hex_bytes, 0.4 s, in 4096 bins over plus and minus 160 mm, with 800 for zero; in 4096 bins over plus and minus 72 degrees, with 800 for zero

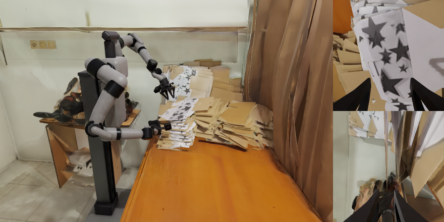R -61 556 1299, 17 -3 99, 20 98 0, 19. L 27 401 1367, 38 91 -13, -73 39 57, 50. Camera 681, 0 34 94, 100 0 0

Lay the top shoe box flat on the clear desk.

7FC7CA9057FA802800CB4800800800800800800719
